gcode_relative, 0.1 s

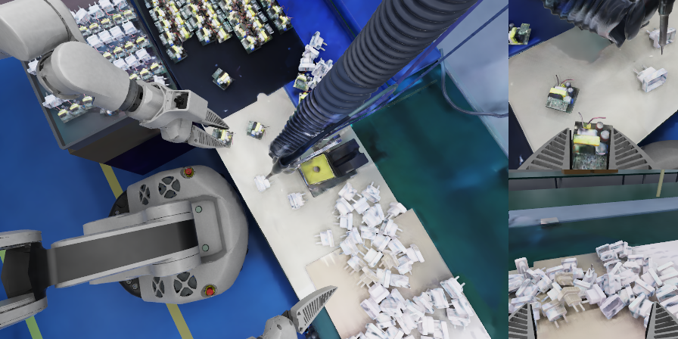R 511 -228 133, 90 -1 -44, -1 -100 0, 119. L 345 231 76, 53 -17 -83, -31 -95 -1, 38. Base. Camera 387 35 710, 3 15 -99, 98 -21 0

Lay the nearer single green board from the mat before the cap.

T2 G91 G1 X0.6 Y-8.3 Z-0.5 A0.4 B0.1 C1.9 S26.9
